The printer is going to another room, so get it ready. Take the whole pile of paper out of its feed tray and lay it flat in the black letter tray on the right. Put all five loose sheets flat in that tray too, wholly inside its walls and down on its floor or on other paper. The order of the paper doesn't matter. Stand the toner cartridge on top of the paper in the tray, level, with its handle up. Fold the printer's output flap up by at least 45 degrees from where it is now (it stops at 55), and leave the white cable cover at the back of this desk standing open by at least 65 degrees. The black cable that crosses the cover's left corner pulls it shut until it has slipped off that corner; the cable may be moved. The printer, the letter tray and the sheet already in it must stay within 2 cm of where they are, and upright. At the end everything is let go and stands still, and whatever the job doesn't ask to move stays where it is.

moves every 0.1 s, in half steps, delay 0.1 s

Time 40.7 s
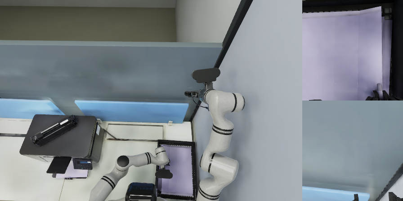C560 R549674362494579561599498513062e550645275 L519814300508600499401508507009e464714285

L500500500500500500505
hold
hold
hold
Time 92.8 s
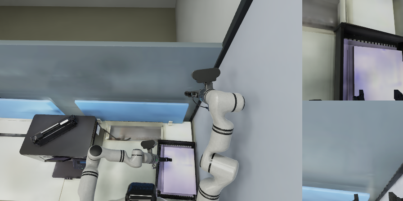C560 R549674362494579561599498513062e550645275 L523796305553584511585447495062e430708296

L476436515e469478501
L482476506
L493492505
hold
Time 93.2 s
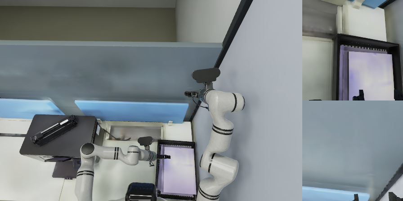C560 R549674362494579561599498513062e550645275 L520785307553584512585447495062e424702297

hold
hold
L474482507503506507470
L450464514503510513470
L419440525508514518480
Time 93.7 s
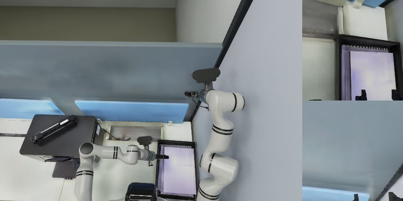C560 R549674362494579561599498513062e550645275 L517783307551586510586450491045e423699297

L397426529509518524495
L388420535510518527500
L390418535511518525500e455436482
L387420530510520527500e458446478
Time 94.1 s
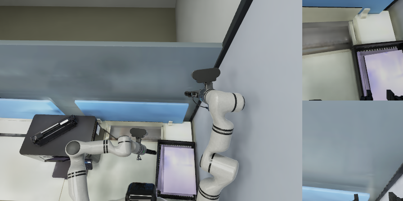C560 R549674362494579561599498513062e550645275 L497768312537592510591466475033e415684295

L385424528510518527500
L383428530510518527500
L383428530511518525500
L379434529509516524500
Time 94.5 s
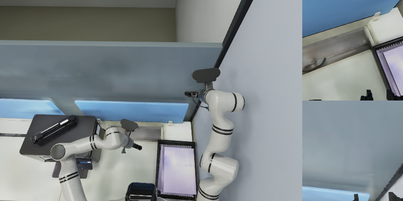C560 R549674362494579561599498513062e550645275 L474754317521597512590486458032e407673290

L377438528509516524500
L374446526509516524500
L372450525509516523500
L370454525509516523500
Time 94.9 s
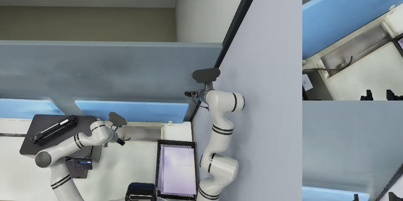C560 R549674362494579561599498513062e550645275 L450742322506598517583504445032e400666283

L368456524509514523500
L366458524509514523500
L364460521509514523500e459494454
L365466519510512521500e457498452
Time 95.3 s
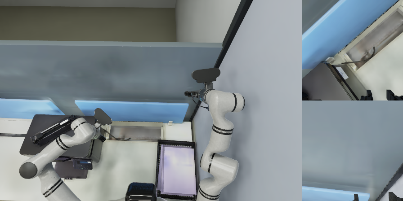C560 R549674362494579561599498513062e550645275 L424733327493597523573521434032e391662274

L359476516506510520500
L357482516507506516500
L359486516507506514500
L356494511506504511500
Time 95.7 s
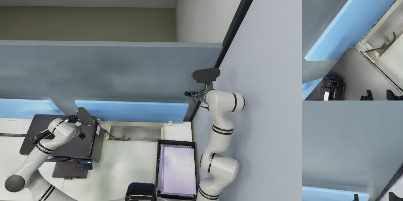C560 R549674362494579561599498513062e550645275 L397728331484594529562533429032e384661264

L359498510504504509500
L359500508504502509500
L361502506504502509500
L372506507504504509500
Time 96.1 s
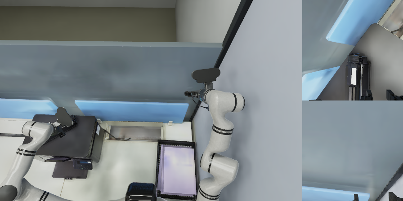C560 R549674362494579561599498513062e550645275 L369727333478592533555539426032e379661255

L381508509502504509500
L424524512
L462542514
L490532510
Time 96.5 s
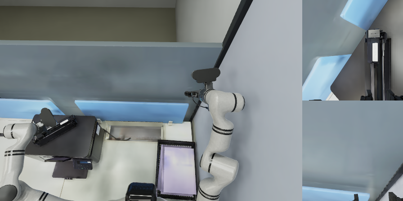C560 R549674362494579561599498513062e550645275 L350730336475590535551543426032e377664255

L493514503
L498504500
hold
L496502499
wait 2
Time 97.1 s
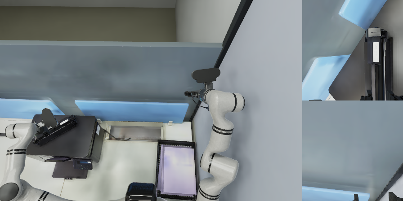C560 R549674362494579561599498513062e550645275 L349732337475590535551543426032e377666256

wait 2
L504514511
L507528522
L511532525
L509528523
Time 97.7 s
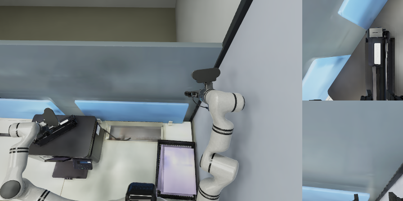C560 R549674362494579561599498513062e550645275 L349736339475590535551543426032e377668258

L503522515
L499518512
L498514510
L498514508
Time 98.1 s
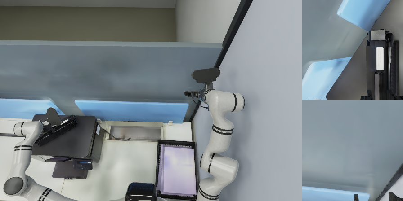C560 R549674362494579561599498513062e550645275 L349740342475590535552543426032e377671260

L501508506
hold
hold
hold
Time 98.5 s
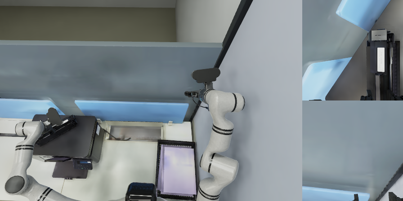C560 R549674362494579561599498513062e550645275 L349742342475590535551543426032e377672261

hold
L500496502502500500468
L500496502502500500468
L498496500500500500480
L498498500500500500492
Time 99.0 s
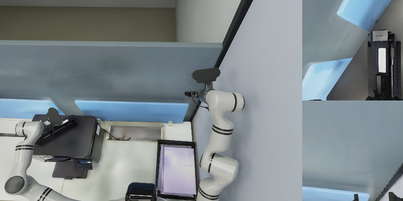C560 R549674362494579561599498513062e550645275 L349742343475590536551543426009e377672261

L500498500500500500492
L500498502500500500492
hold
hold
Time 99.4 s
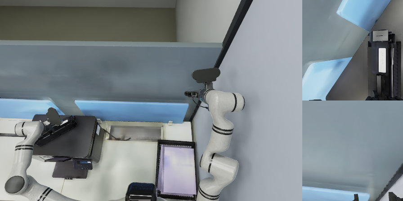C560 R549674362494579561599498513062e550645275 L349742342475590535551543426009e377672261

hold
hold
L502484500
L502468500
L502460502
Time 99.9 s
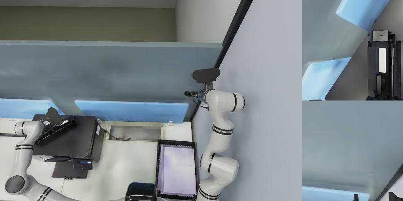C560 R549674362494579561599498513062e550645275 L349741342475591534551542425009e377671261

L501460504
L503474505
L501486504
L500494502
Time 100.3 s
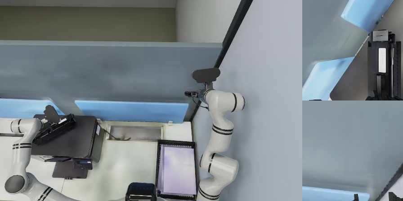C560 R549674362494579561599498513062e550645275 L349735342475590535551543425009e378669262

L500496502
L500496502
L500496502
hold
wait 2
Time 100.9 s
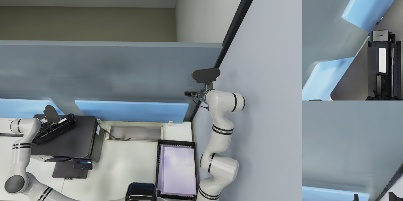C560 R549674362494579561599498513062e550645275 L349735342475590535551543426009e378669261

hold
L527498498500508500492
L557496494500516500492
L599492489500528498492
L616488484502534500492
L629488481500540500492
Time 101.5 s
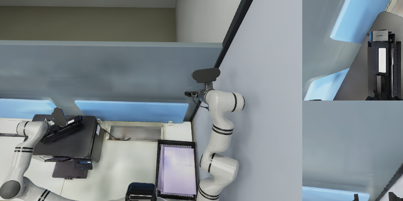C560 R549674362494579561599498513062e550645275 L365734341481590539540543419009e378666257

L627490483500542502492
L631494484500546502492
L634496484500550500492
L636496485502554500492
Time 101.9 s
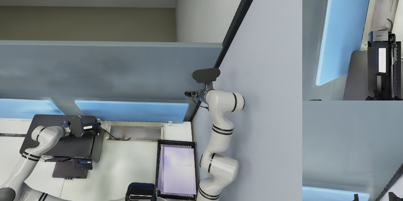C560 R549674362494579561599498513062e550645275 L392733337494591542512542410009e378663254

L636500485502554500492e499520524
L637504483500554500492e500530539
L633514482498556500492
L623522480498556500492
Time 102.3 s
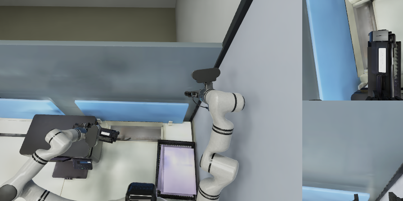C560 R549674362494579561599498513062e550645275 L419733334510590542477543413009e378666258

L620524483498556498492
L613530482498556498492
L609536481498556498492
L609542477498556500492
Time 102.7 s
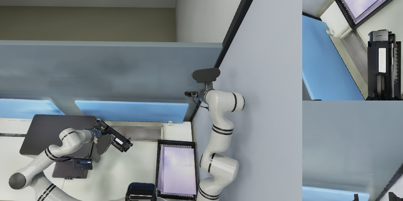C560 R549674362494579561599498513062e550645275 L442738331525590534444543429009e381672268

L614546476498556500492
L622554467498554498492
L625564462498552498492
L627568454498550498492
